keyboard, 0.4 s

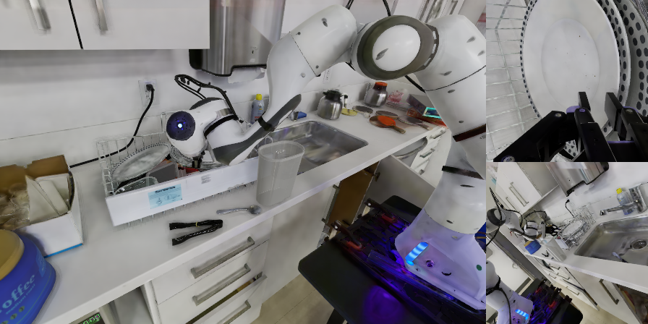R -127 445 767, 1 64 76, 2 76 -64, 20. Camera 564, 4 52 85, 100 -7 0

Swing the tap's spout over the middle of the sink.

> d42 r74 w10 x8
